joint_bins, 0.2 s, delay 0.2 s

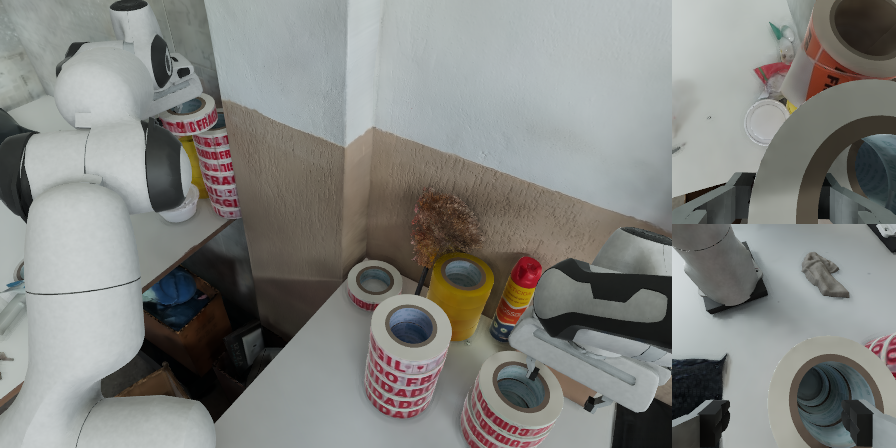R joints 10 -21 -6 -160 6 123 -113, 306 -266 219, -27 10 -96, 37 93 0, 77. L joints 18 36 11 -68 -7 117 18, 702 644 367, 21 11 -97, 82 -56 11, 34. Camera -126 -6 873, 73 19 -66, 26 -97 0

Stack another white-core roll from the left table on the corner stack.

128 128 128 128 128 128 128 255 119 105 126 86 141 145 114 0
